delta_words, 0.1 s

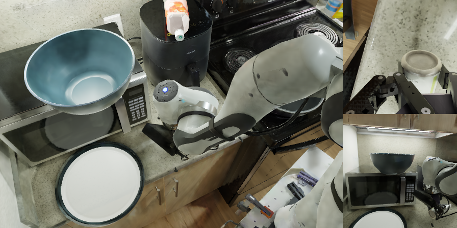R 38 856 494, 16 97 17, -75 1 66, 49. Camera 912, 0 82 57, 100 0 0

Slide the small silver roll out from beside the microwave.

R left 1 down 21 away 2 cw 3 close 40
